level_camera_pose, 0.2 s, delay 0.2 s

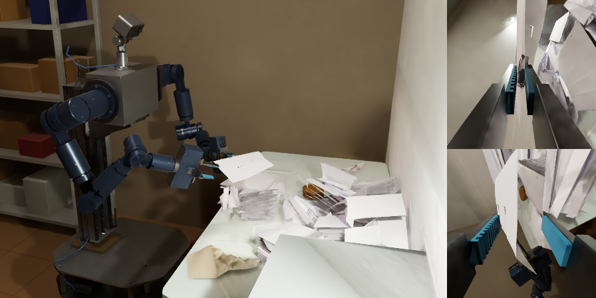R -40 703 1682, 82 34 46, -39 92 3, 45. L 38 719 1883, 47 -27 -84, 12 96 -23, 9. Base. Camera 915, 0 34 94, 100 0 0
R490676670582534546461592503045 L510680721547473416512596477009 B500500500

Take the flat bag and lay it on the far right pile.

R498678675582534546459591505037 L510680721547474416512596477000
